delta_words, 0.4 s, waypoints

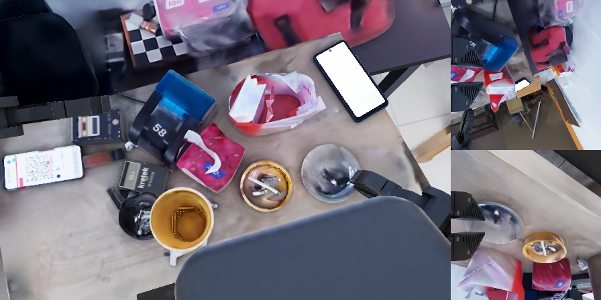R 246 797 130, -57 66 48, -52 -75 41, 16. L -197 661 230, 82 48 30, 56 -79 -25, 20. Camera 862, 0 97 23, 100 0 0

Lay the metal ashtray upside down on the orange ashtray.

R right 26 down 22 near 14 tipnear 1 ccw 10 open 1 L right 0 open 1
